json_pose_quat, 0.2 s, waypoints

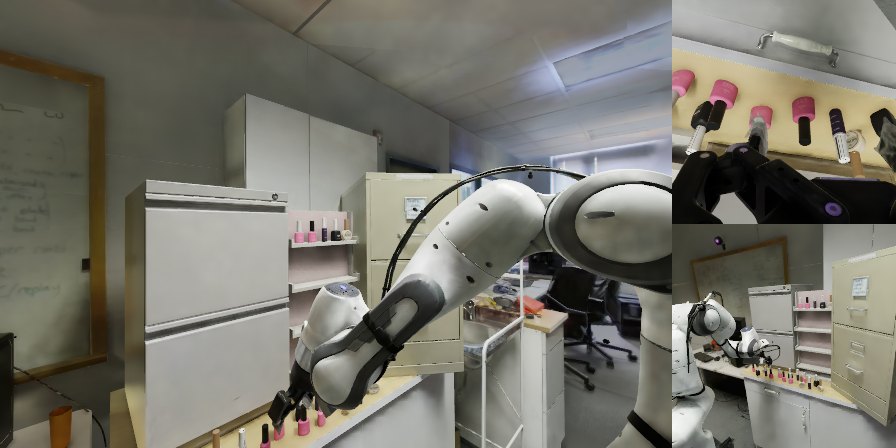R 584 144 134, 43 9 -90, -24 97 -1, 88. Camera 35 452 573, 77 -63 1, -63 -77 -1
{"arm": {"position": [0.584, 0.144, 0.134], "rotation": [0.223, -0.117, 0.968, 0.020], "gripper": 0.088}}

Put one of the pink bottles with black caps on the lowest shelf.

{"arm": {"position": [0.584, 0.158, 0.113], "rotation": [0.201, -0.155, 0.966, 0.047]}}
